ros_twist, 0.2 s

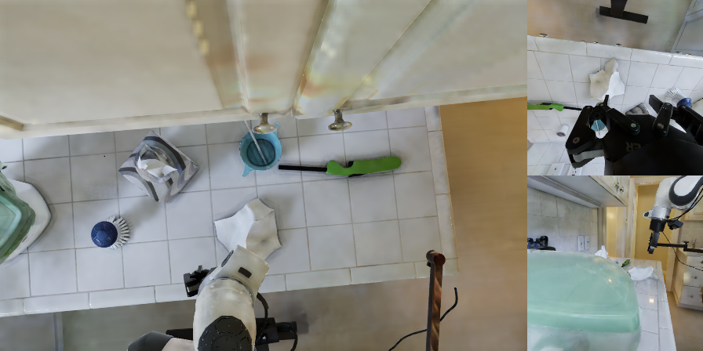R 444 -84 164, 16 6 -98, -13 99 4, 88. Camera 559 -164 1058, 7 -1 -100, -7 -100 1

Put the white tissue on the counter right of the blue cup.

twist: {linear: {x: 0.040, y: -0.076, z: -0.088}, angular: {x: -0.03, y: -0.04, z: 0.02}}
gripper: {position: 0.088}
